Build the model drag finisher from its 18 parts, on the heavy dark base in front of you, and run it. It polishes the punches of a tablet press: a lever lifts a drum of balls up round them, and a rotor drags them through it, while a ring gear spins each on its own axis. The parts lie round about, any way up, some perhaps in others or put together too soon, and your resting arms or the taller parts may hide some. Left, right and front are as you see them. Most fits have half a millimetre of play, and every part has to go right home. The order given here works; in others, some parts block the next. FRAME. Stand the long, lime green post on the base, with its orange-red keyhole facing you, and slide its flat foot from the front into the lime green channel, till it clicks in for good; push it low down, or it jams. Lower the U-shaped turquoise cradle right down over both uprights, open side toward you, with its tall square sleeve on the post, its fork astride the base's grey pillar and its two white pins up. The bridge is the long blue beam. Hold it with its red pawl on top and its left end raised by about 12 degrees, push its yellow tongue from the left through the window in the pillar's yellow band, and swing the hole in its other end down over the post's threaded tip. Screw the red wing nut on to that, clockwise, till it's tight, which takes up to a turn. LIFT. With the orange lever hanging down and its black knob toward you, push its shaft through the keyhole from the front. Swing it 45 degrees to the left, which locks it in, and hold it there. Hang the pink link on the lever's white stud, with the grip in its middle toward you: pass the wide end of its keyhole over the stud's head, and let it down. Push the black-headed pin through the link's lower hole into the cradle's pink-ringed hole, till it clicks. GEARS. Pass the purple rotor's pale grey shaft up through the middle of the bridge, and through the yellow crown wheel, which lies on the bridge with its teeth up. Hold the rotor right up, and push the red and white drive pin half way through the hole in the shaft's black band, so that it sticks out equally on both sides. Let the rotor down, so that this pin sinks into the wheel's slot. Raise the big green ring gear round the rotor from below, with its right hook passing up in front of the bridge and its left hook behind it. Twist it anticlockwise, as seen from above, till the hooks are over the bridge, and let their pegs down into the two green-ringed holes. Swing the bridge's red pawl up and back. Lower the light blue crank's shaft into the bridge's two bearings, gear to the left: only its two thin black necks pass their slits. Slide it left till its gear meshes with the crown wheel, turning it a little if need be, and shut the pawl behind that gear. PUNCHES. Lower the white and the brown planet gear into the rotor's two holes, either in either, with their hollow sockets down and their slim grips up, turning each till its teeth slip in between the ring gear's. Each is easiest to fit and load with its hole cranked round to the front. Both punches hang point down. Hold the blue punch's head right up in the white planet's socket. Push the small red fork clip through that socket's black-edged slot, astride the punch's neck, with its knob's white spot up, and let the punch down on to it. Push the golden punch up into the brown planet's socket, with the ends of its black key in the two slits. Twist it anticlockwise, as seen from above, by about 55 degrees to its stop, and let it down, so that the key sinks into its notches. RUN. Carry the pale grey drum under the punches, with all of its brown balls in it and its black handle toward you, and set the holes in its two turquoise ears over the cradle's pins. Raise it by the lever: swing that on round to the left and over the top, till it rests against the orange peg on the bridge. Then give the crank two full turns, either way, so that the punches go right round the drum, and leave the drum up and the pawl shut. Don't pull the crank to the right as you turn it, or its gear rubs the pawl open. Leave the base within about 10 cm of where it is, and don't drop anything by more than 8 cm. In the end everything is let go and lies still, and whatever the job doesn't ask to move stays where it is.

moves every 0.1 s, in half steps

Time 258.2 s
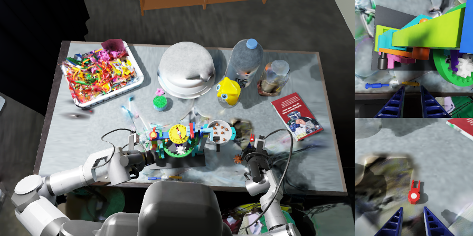C566 R601825363510555583599499489029e591745251 L484791331537585537585453522024e398725279

L484520491477472494500
L482522490478472497500
L485524490478472497500
L487526491478472497500
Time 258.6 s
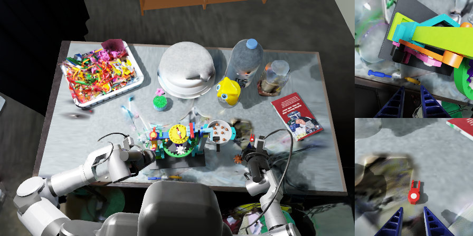C566 R601825363510555583599499489029e591745251 L481796329533589530577456547024e399727278

L488526489478472497500
L491526489479472495500
L491526489479470495500
L492528487478470497500
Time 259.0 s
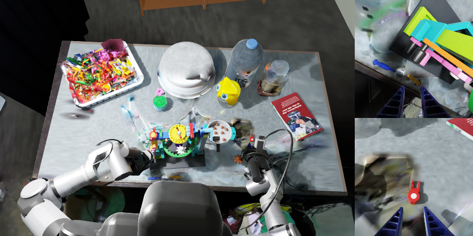C566 R601825363510555583599499489029e591745251 L479802326531593522563463568024e401730277

L492530487478470497500
L494530488480470498500
L495532487480470498500
L497532486481470496500
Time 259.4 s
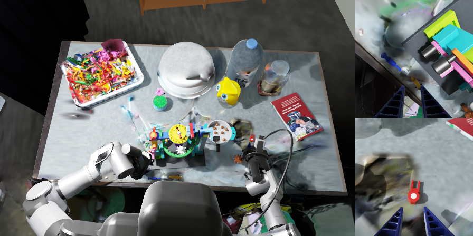C566 R601825363510555583599499489029e591745251 L478808324529595515545473585024e404734275

L497534486481470496500
L500536486482470497500
L501538484481468499500
L501538484481468499500
